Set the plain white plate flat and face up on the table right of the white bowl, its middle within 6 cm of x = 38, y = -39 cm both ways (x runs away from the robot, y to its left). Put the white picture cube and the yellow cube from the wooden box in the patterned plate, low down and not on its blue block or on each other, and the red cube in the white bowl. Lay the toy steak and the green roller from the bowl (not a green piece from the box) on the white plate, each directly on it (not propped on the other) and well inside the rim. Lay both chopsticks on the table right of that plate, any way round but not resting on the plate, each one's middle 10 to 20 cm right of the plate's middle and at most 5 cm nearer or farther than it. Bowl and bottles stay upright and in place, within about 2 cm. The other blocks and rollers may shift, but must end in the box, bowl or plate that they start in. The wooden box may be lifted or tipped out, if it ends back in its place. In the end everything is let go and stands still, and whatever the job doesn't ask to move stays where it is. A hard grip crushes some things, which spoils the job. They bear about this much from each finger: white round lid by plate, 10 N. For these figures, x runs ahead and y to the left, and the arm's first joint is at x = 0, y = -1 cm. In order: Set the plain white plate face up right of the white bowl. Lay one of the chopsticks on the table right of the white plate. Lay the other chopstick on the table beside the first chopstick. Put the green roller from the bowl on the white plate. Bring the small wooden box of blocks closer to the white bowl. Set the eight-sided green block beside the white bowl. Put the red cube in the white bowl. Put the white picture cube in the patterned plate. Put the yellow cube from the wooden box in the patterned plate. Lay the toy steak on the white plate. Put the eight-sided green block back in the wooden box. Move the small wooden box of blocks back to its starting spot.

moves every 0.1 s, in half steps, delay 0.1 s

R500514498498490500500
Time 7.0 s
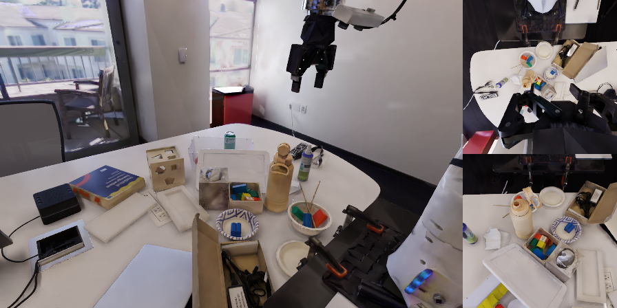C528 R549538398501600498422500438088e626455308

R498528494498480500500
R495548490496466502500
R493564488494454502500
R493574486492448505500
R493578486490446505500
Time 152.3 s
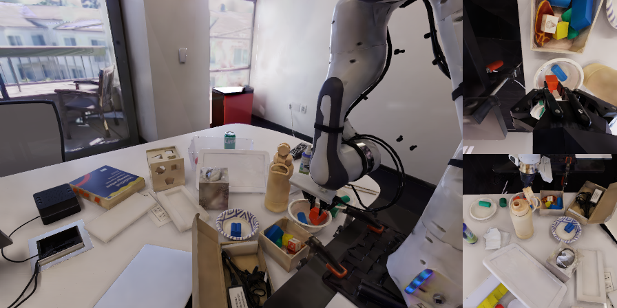C528 R580642409510599509430501572028e571477376

R502540506
R502532504
R502526506
R500524506
R500522504
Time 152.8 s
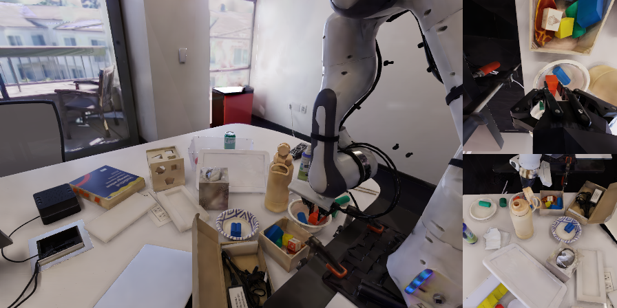C528 R580647409510599509430501572028e569482380

R500520504
R502514504
R502508504
R502504504
R500502504
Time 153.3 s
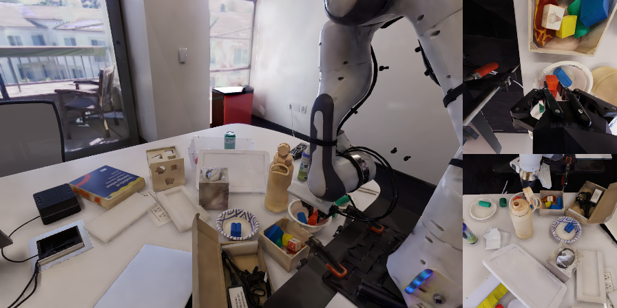C528 R580649409511599509430501572028e568484382

R502500500
R504502494
R506502494
R506500494
R504500494
R504498494
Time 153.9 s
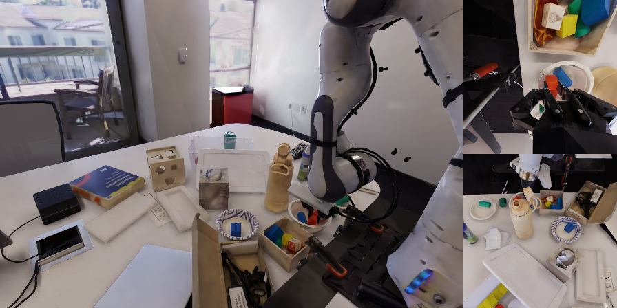C528 R581650409510599509430501572028e568485382

R504498494
R504498496
R504498496
R504498496
R502496496
R502498498
R500498498
hold
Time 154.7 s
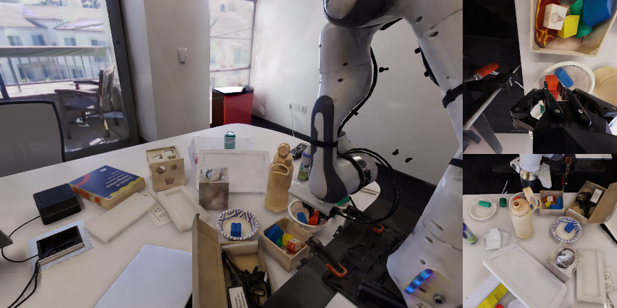C528 R581650408510599509430501572028e568485382

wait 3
R500498502502498500514
R500498502502498500507
R500498500500500500507
hold
hold
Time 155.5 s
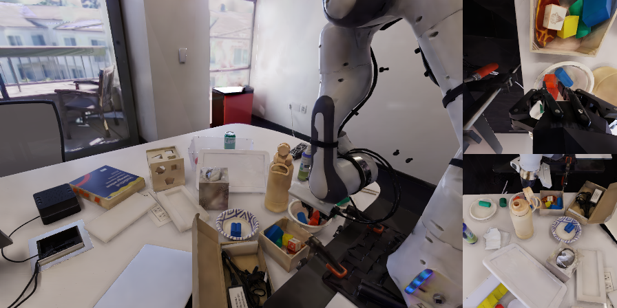C528 R581650408510599510430500572035e568485382

hold
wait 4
R502476496
R503452492
R499430492498494500500
R494414494496490500500
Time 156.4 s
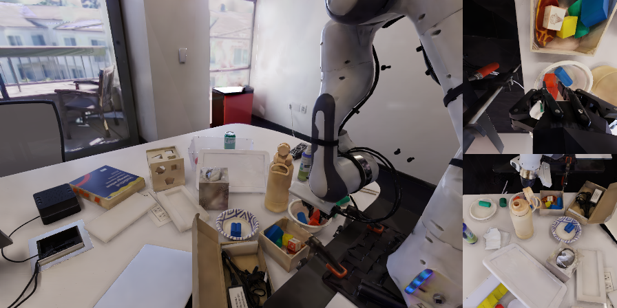C528 R581647408510599510430500571035e570481379

R486400497494482500500
R480390497492476501500
R475378488492466501500
R471370478490458503500
R468378464490452507500
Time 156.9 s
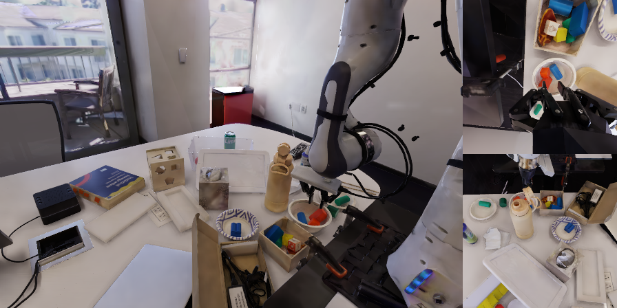C528 R578629410509599508419503559035e579465365

R465390450489450511500
R470414444489450513520
R472430442487450513520
R471450448489452515517
R465460458489454515508
